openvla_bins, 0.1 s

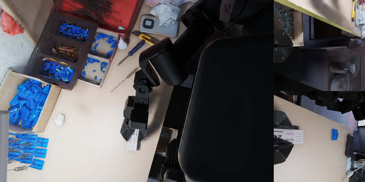R -14 174 723, -9 80 59, -99 -13 1, 36. L 157 215 800, 25 -70 67, 95 30 -5, 2. Camera 772, 0 -19 -98

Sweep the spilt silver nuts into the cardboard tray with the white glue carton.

136 129 128 128 128 128 58 128 128 128 128 128 128 0
